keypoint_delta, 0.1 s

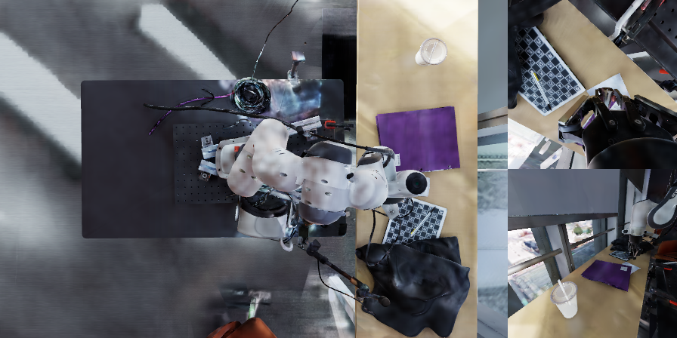R 498 1931 -30, 2 100 -3, -61 3 79, 37. Camera 2005, 0 100 1, 100 0 0

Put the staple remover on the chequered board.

R531502467474502535518498477
